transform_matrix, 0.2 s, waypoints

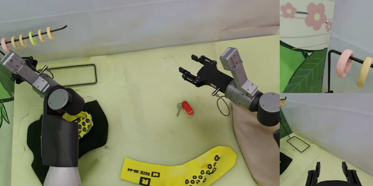R 520 -132 204, 69 64 -33, 65 -76 -10, 50. L 605 388 170, 68 64 -34, 71 -69 12, 4. Camera 141 59 1091, 33 -4 -94, -12 -99 0
right matrix: 0.318 0.645 0.694 0.520 0.143 -0.757 0.638 -0.132 0.937 -0.103 -0.333 0.204; gripper: 0.050
left matrix: 0.160 0.712 0.684 0.605 0.326 -0.692 0.644 0.388 0.932 0.120 -0.343 0.170; gripper: 0.004

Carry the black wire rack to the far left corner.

right matrix: 0.318 0.647 0.693 0.520 0.144 -0.756 0.639 -0.132 0.937 -0.103 -0.333 0.204
left matrix: 0.163 0.712 0.683 0.605 0.324 -0.693 0.644 0.388 0.932 0.116 -0.343 0.164; gripper: 0.000
